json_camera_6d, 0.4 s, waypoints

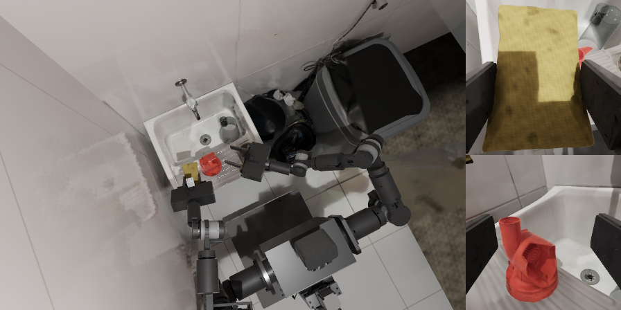R -9 1 1311, -94 -23 25, 31 -88 36, 65. L -165 97 1219, -15 -48 86, 97 -22 4, 54. Camera 1394, 0 -18 -98
{"right": {"position": [-0.009, 0.001, 1.311], "rotation": [-0.131, -0.417, -0.899, 0.314, -0.878, 0.361], "gripper": 0.065}, "left": {"position": [-0.165, 0.097, 1.219], "rotation": [-0.174, -0.848, -0.501, 0.974, -0.224, 0.040], "gripper": 0.054}}

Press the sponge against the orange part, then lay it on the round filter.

{"right": {"position": [0.131, -0.078, 1.273], "rotation": [-0.006, -0.377, -0.926, 0.414, -0.844, 0.341], "gripper": 0.065}, "left": {"position": [-0.068, 0.039, 1.232], "rotation": [-0.235, -0.880, -0.413, 0.959, -0.280, 0.051], "gripper": 0.047}}
